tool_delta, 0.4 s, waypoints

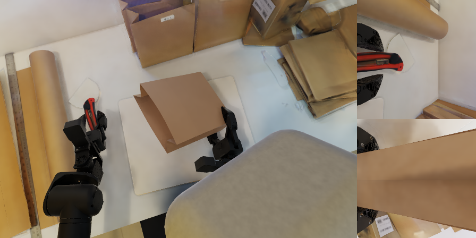R 131 831 251, -17 27 95, 49 -81 32, 69. L -306 849 251, -23 53 81, 96 0 27, 44. Camera 909, 0 96 27, 100 0 0

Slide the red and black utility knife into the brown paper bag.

R500500500500500500459 L561529488479504513456
